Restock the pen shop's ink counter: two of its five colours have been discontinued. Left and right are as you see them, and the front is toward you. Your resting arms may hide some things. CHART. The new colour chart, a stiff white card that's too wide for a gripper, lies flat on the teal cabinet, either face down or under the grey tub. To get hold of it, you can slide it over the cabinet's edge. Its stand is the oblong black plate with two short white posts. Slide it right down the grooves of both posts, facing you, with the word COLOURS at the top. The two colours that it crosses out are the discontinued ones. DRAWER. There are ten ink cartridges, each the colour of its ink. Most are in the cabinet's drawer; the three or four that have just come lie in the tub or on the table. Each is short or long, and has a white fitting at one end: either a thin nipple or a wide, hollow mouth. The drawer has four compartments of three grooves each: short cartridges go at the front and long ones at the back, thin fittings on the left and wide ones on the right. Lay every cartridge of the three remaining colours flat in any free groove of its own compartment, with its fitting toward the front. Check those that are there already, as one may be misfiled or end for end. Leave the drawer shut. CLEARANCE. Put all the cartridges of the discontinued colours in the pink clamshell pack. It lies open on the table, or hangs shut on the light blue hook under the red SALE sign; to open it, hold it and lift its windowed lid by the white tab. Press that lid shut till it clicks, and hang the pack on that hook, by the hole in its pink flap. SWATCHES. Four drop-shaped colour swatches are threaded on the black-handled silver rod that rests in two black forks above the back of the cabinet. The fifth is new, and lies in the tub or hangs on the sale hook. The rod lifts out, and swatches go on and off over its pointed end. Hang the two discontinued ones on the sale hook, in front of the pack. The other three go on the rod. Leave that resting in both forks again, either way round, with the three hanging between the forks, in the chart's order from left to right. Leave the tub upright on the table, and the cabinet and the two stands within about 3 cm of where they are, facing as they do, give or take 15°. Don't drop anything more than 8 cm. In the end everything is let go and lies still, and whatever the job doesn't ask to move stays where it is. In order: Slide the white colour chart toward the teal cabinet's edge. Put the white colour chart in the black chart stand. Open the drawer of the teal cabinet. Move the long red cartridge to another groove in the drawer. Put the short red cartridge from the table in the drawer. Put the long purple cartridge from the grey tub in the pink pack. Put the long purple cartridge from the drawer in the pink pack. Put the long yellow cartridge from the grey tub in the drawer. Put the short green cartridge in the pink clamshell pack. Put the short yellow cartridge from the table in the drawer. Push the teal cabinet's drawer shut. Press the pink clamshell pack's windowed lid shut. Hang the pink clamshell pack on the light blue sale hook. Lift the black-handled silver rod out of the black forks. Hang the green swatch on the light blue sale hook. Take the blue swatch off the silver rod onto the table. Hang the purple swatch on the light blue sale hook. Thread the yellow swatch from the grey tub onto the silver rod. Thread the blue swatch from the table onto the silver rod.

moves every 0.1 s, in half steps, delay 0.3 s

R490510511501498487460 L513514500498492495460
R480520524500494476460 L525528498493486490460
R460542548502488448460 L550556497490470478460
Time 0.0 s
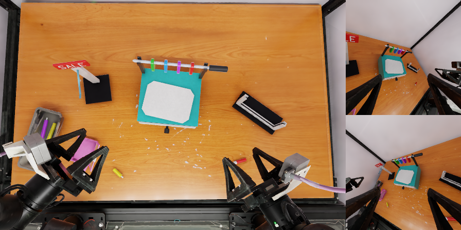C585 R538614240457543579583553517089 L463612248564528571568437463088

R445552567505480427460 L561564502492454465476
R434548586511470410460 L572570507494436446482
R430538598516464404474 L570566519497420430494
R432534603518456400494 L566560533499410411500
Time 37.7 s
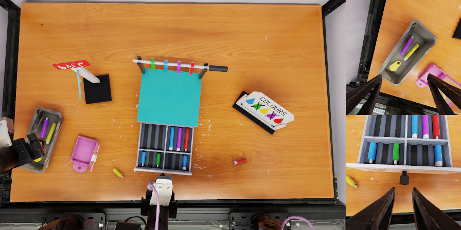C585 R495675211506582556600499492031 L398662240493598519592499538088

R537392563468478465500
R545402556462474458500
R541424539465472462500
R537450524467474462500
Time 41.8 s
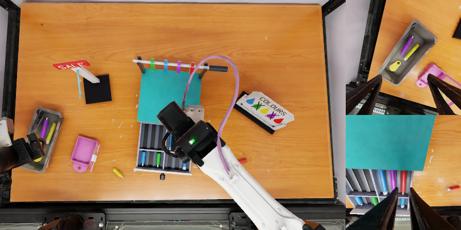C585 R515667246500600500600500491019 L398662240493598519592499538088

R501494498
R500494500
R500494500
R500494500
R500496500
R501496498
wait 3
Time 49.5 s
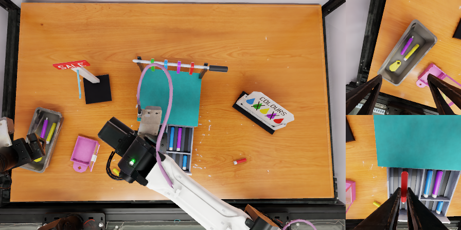C585 R487665248502598519600500492010 L398662240493598519592499538088

R501494498
R500494500
R500494500
R501494498
R501494498
R500496500
R500496500
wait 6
R501516498
R502532496
R502544496
R498548499
R492532503
R489518504504500506500
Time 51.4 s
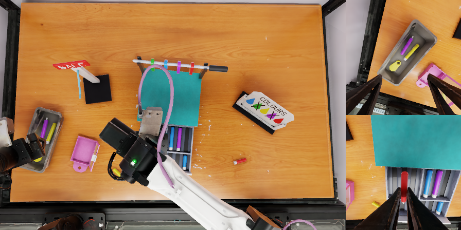C585 R488666248502598519600499493010 L398662240493598519592499538088

R489506499504500506500
R491504491
R492504485
R491504482
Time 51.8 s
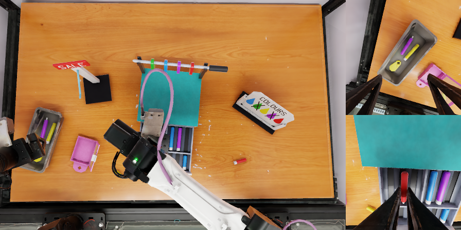C585 R488671247502598519600499493010 L398662240493598519592499538088

R492504488
R493504492
R493504492
R493504492
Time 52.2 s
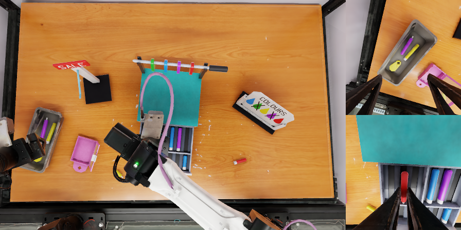C585 R488671246501598520600500493010 L398662240493598519592499538088

R493506492499502502508
R493504492499502502508
R493506492497500501507
R497504497
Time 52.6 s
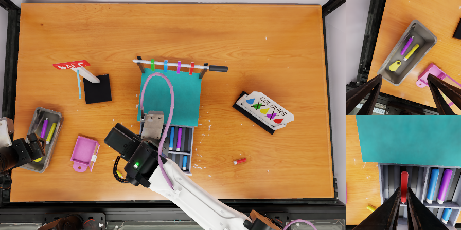C585 R488671246501598520600500493011 L398662240493598519592499538088

R502504501
R503504503
R503504503
R503502503
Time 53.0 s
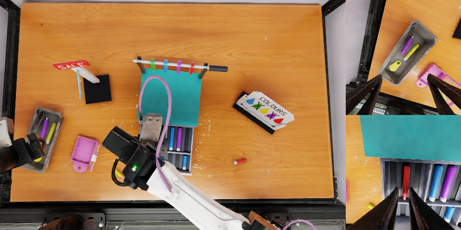C585 R487671244500598520600501493018 L398662240493598519592499538088

R503482503
R503460503
R508438506500504500500
R515422511
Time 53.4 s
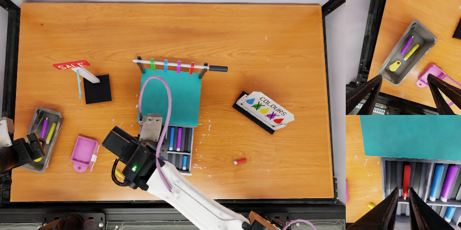C585 R487671244500598519600501493018 L398662240493598519592499538088

R545440517497516501500
R576458522496528500500
R616478525492546503500
R646496524488558501500
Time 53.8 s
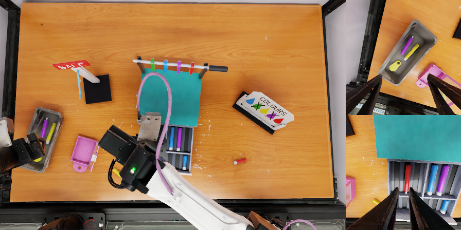C585 R486666245499598520600502492018 L398662240493598519592499538088

R654512510488562503500
R642516507490564507500
R632520495493562510500
R624522489495562511500
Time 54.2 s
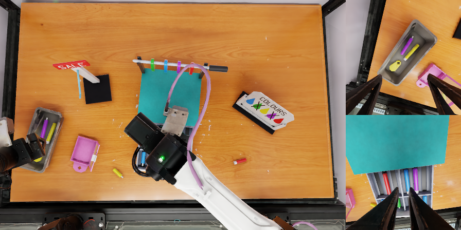C585 R504662248503599515596501471018 L398662240493598519592499538088

R625528477495566511500
R628534467495570511500
R630544448493574510500
R631550435493578510500
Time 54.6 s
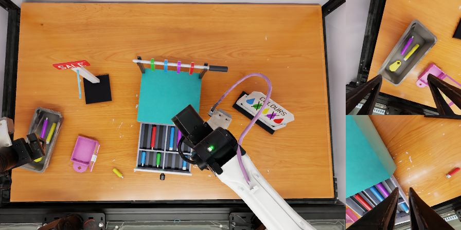C585 R527666247505599509581501441018 L398662240493598519592499538088

R616554426493576510500
R600556423495572511500
R568546439496556509500
R545538455497544507500
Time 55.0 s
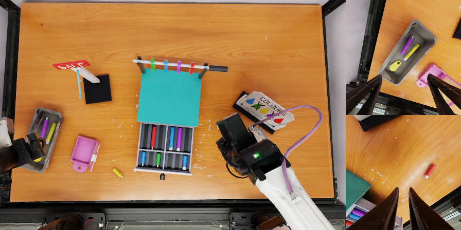C585 R550672238504600503553500415018 L398662240493598519592499538088

R520522481498526504500
R508514493499514502500
R502508496499506502500
R502506496
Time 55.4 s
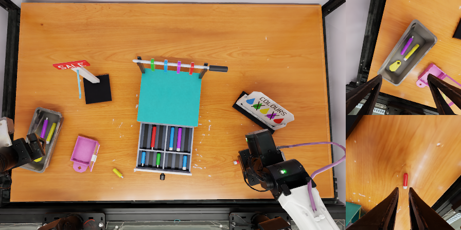C585 R562678227501600500527500404018 L398662240493598519592499538088

R503506493
R503506493
R503506493
R503506495
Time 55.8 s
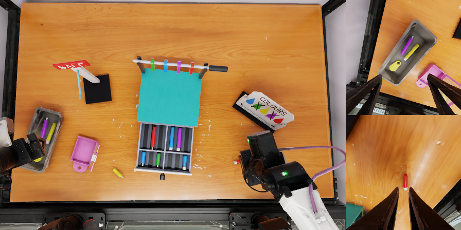C585 R563679228500600502523502403018 L398662240493598519592499538088

R503504495
R503504495
R502504496
R502504496
hold
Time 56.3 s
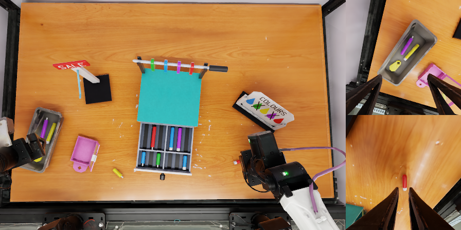C585 R563679227500600502522501403018 L398662240493598519592499538088

hold
hold
hold
R496508500500494500506
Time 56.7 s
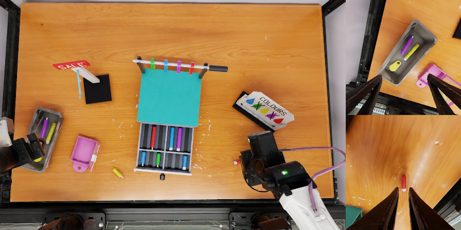C585 R563680227500600500522500403018 L398662240493598519592499538088

R491516500500490500506
R489520499500488500500
R488520501502486501500
R489512506504486502500
R489506506504488502500
R489502506504490502500
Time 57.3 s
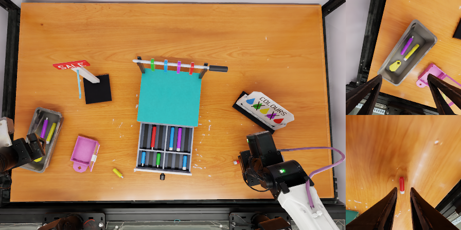C585 R563682226501600499523498403023 L398662240493598519592499538088

R489500504504490502500
R490500502502490501500
R490500502502490501500
R493510501502492501500
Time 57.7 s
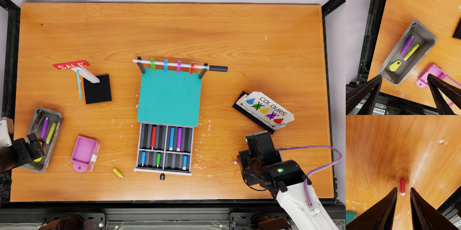C585 R563683226500600499524499403023 L398662240493598519592499538088

R497520503
R499528502
R499530502
R497518505
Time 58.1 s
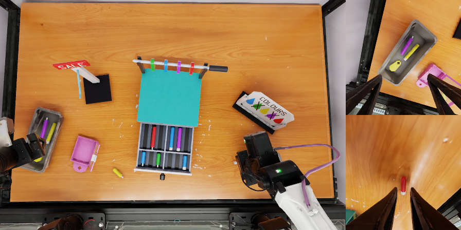C585 R562684226500600500528500404023 L398662240493598519592499538088

R498508508
R498502508
R498502508
R498502508504500500495
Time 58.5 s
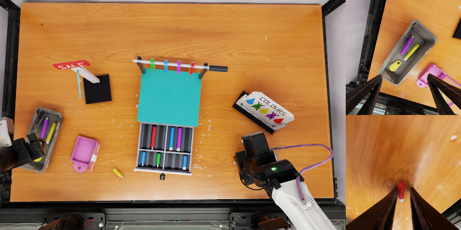C585 R562688226500600499528499404023 L398662240493598519592499538088

R498502508504500500495
R498502508504500502490
R498502504502500501491
R499502502500500500492
hold
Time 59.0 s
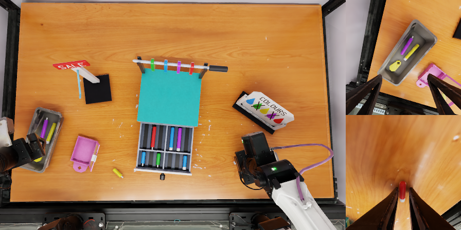C585 R562688226500600500528500404018 L398662240493598519592499538088

hold
hold
hold
hold
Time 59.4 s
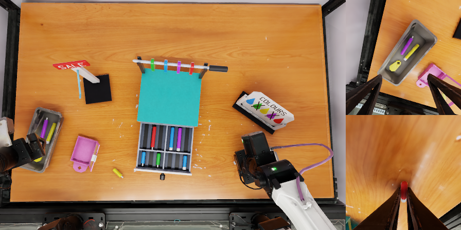C585 R562688227500600501528501404010 L398662240493598519592499538088

hold
R501480498
R501460498
R494442499501496498500
R485424504503492497500
R452422509509470495500
R425432505509454491500
R394436501512430484500
R376436506517416477500
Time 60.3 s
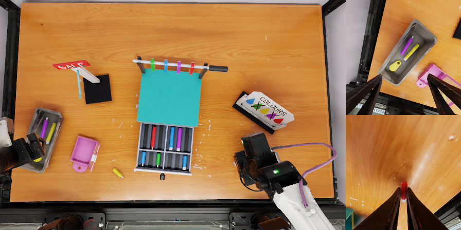C585 R560682227499600502532502405010 L398662240493598519592499538088

R378438512521414474500
R387442516523420475500
R408446517522430477500
R416448519523434480500
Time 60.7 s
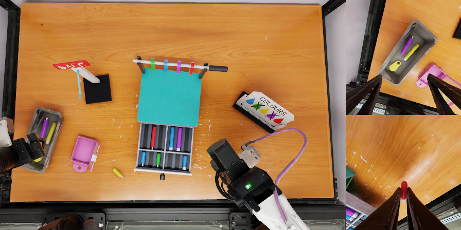C585 R540675226501600508566506425010 L398662240493598519592499538088

R421448518522436481500
R418446519524436482500
R425448520523442484500
R433452522522448486500
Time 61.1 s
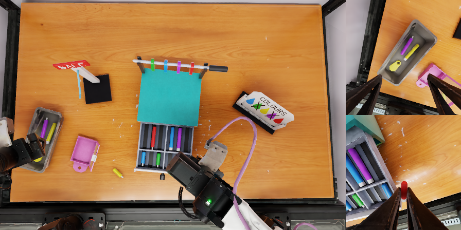C585 R522669227503598518590506456010 L398662240493598519592499538088

R460470519517464488500
R481486518514478489500
R497490516510490492500
R500486515511496496500
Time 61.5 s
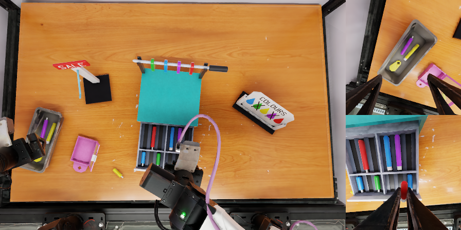C585 R508665227500597526599504485010 L398662240493598519592499538088

R500482515510498498500
R498482514509498500500
R498482514509500500500
R498482514509500500500
